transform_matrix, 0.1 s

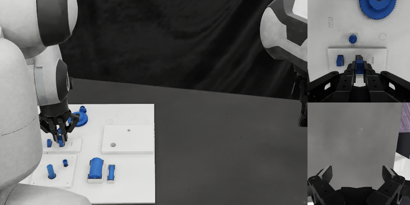R 335 -253 315, 2 -2 -100, -100 1 -2, 85. L 443 343 51, -3 -1 -100, 12 -99 1, 12. Camera -340 -7 908, 74 8 -67, 10 -99 0
right matrix: -0.005 -1.000 0.024 0.335 -1.000 0.005 -0.017 -0.253 0.017 -0.024 -1.000 0.315; gripper: 0.085
left matrix: 0.993 0.118 -0.031 0.443 0.117 -0.993 -0.012 0.343 -0.032 0.008 -0.999 0.051; gripper: 0.012

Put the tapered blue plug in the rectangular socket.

left matrix: 0.993 0.114 -0.031 0.445 0.113 -0.993 -0.014 0.343 -0.032 0.010 -0.999 0.051; gripper: 0.000
